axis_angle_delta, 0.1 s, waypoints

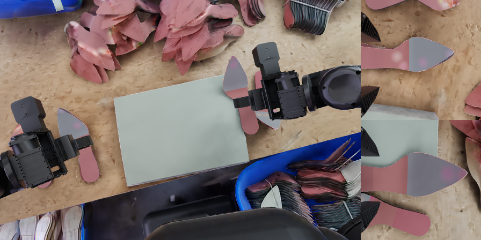R 381 -245 102, 34 2 -94, 5 -100 0, 68. L 342 280 118, 28 5 -96, 19 -98 0, 68. Camera 165 17 760, 29 -6 -96, -21 -98 0

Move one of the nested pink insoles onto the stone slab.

right position: 0.0 0.0 0.0; gripper: 6.9
left position: -0.1 0.7 0.0; rotation: -0.18 -0.32 0.93 0.3; gripper: 6.9
